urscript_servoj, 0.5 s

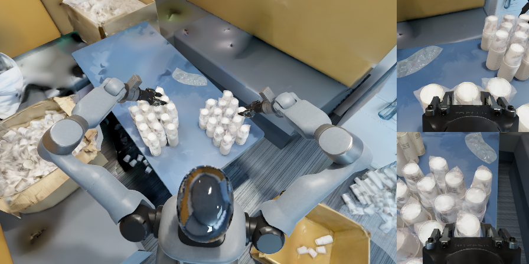R joints -102 -57 47 89 107 -11 -32, 600 -173 137, 36 49 -80, 81 -59 0, 47. L joints 104 45 -51 -80 -96 8 45, 615 232 167, 38 -60 -70, -85 -53 0, 47. Camera -92 12 1170, 47 3 -88, 8 -100 1
servoj([-1.7828, -0.9893, 0.8164, 1.5514, 1.8681, -0.1935, -0.5516]) # right
rq_move(138) # right
servoj([1.8201, 0.7839, -0.8926, -1.3989, -1.6740, 0.1439, 0.7863]) # left
rq_move(138) # left

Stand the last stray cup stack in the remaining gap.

servoj([-1.5991, -0.9415, 0.7615, 1.5944, 1.8255, -0.2700, -0.6577]) # right
rq_move(141) # right
servoj([1.6445, 0.7347, -0.8404, -1.4240, -1.6333, 0.2353, 0.8808]) # left
rq_move(140) # left
